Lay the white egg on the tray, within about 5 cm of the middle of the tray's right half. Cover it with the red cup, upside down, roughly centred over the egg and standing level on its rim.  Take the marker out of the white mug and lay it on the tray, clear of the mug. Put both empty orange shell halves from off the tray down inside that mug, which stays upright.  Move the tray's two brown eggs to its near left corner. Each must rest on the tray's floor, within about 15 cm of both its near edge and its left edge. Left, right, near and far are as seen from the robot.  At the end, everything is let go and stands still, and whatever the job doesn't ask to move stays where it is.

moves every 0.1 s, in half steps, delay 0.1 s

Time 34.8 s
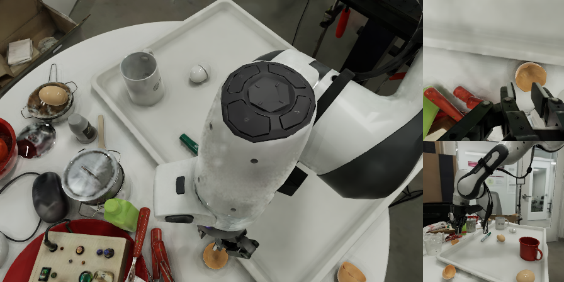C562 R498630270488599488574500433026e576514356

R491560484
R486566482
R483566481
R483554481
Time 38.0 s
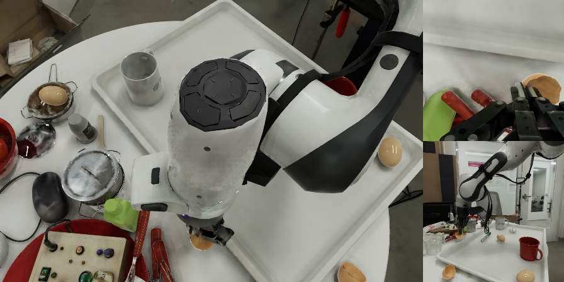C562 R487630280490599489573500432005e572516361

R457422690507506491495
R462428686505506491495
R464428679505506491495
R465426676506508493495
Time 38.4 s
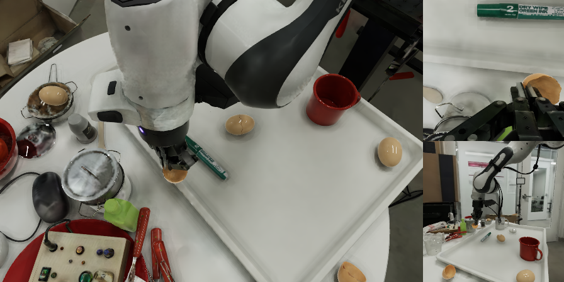C562 R476625309493600493571500429005e566503372

R464424674506508493495
R464424674507508491495
R463424677507506491495
R459424679508506492495
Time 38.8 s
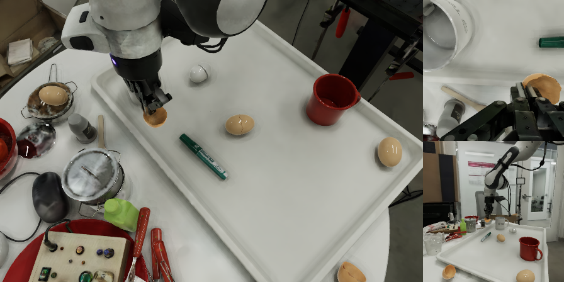C562 R467619335497600496568499427005e562496383

R463432662508506492495
R468440644508506492495
R485466596505504496495
R493486555
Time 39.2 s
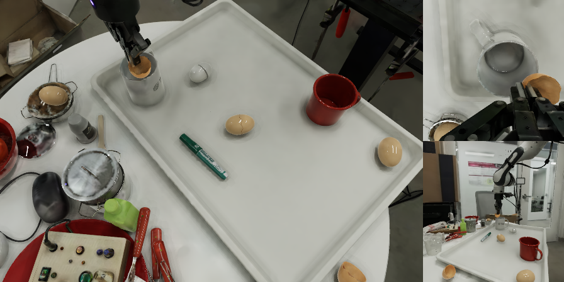C562 R460615358500600499566499425005e560493391

R501490523
R505488507
R503484503
R502478504
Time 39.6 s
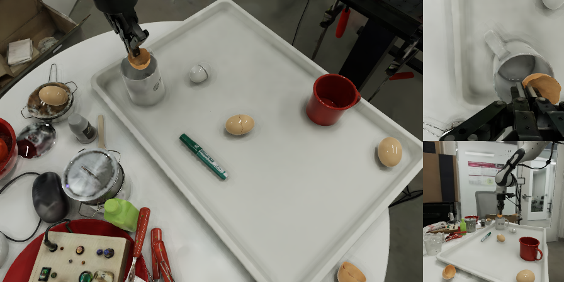C562 R460616360501600499566499425005e560494393

R500476504
R498474505
R498474505
R500476504
R502482506
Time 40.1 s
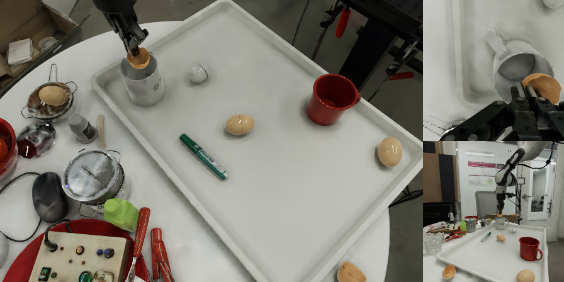C562 R459614360500600499566499425005e560493393

R507492506
R511500504
R511504504
R507504501
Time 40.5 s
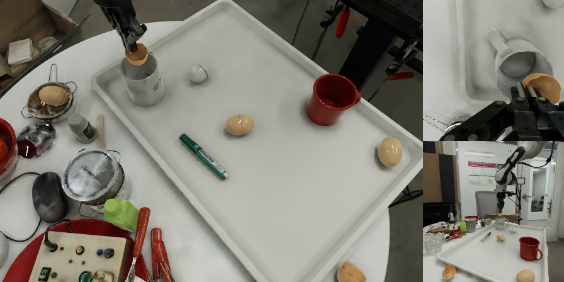C562 R460613361500600500566500425005e561492393

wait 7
R497512499
R495524498
R495552498
R494582496
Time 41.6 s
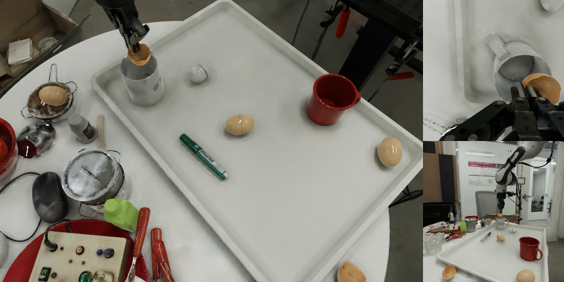C562 R461614361501600500566499425005e560493393

R491600495
R483608492
R476592489
R474576489
